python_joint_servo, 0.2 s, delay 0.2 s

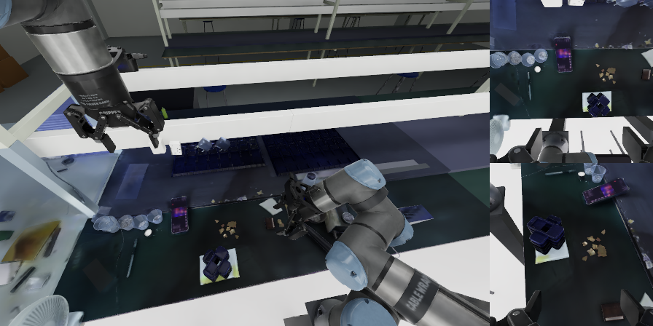R joints -59 -56 -138 -51 116 -43, 295 -146 216, 10 57 -82, 98 -18 0, 87. L joints -88 -84 -61 -125 90 2, 377 190 518, -1 0 -100, -1 -100 0, 88. Camera 54 0 786, 67 -11 -74, -16 -99 0
right.servo_j([-1.022, -0.982, -2.416, -0.884, 2.018, -0.753])
right.gripper.move(0.087)
left.servo_j([-1.530, -1.458, -1.070, -2.190, 1.577, 0.039])
left.gripper.move(0.088)

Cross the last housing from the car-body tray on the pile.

finish()
